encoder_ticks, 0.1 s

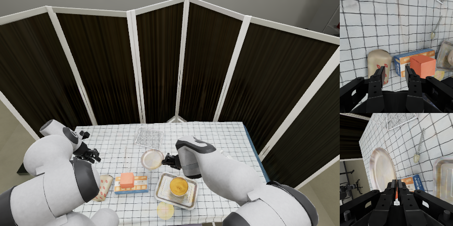R joints 20 -15 4 -157 94 147 -82, 399 -12 213, 29 69 -66, -25 -61 -75, 4. L joints 66 -4 -38 -137 -27 117 1, 416 381 207, -2 -42 -91, -3 -91 42, 36. Camera -102 -3 1133, 69 -3 -72, -1 -100 3
2272,1879,2090,257,3115,3726,1118,4,2795,2004,1618,495,1743,3384,2058,36

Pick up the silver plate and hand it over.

2271,1877,2088,251,3116,3719,1115,0,2795,2004,1618,495,1743,3384,2058,35
